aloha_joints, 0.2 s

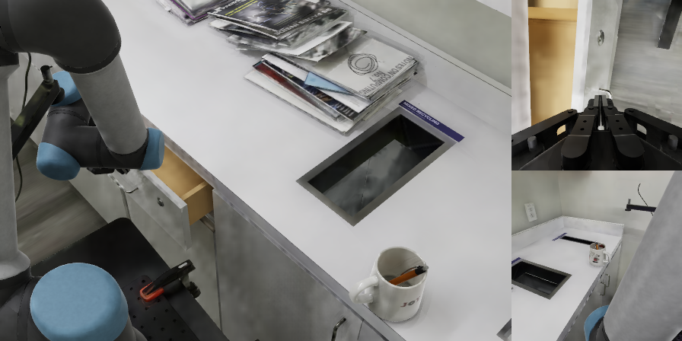R joints -132 -55 128 -175 -101 125, 279 434 -19, 28 2 -96, -94 -19 -28, 1. Camera -92 -488 1020, 42 52 -74, 77 -63 0
[-2.309, -0.962, 2.231, -3.052, -1.764, 2.185, 0.02]

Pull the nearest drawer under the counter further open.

[-2.389, -0.995, 2.227, -3.004, -1.711, 1.675, 0.00]
